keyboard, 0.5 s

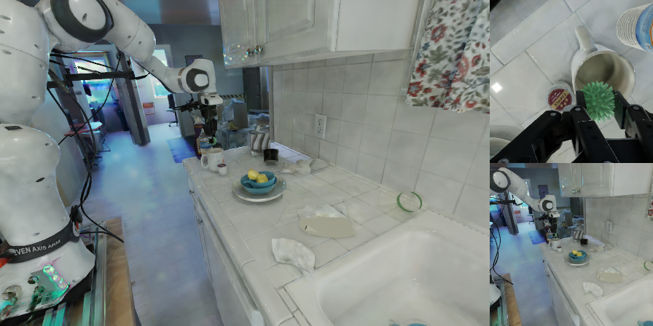R -175 279 977, -1 100 0, 18 1 98, 31. Camera 439, -3 39 92, 100 7 0

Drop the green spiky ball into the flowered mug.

> f1 w1 x31
